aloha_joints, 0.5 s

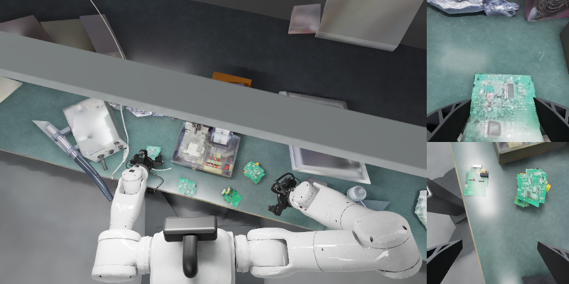R joints 87 -42 -141 -137 62 5 12, 191 -320 188, 17 26 -95, 84 -54 0, 89. L joints 104 -69 -84 -100 -26 40 3, 431 236 28, 68 -13 -73, -11 -99 8, 76. Camera 52 -47 1344, 31 -1 -95, -2 -100 1
[1.811, -1.202, -1.473, -1.745, -0.449, 0.691, 0.047, 0.85, 1.516, -0.740, -2.454, -2.399, 1.078, 0.085, 0.217, 0.99]

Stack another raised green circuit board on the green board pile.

[2.059, -1.252, -1.513, -2.164, -0.464, 0.855, 0.181, 0.68, 1.516, -0.740, -2.453, -2.399, 1.078, 0.085, 0.217, 1.00]
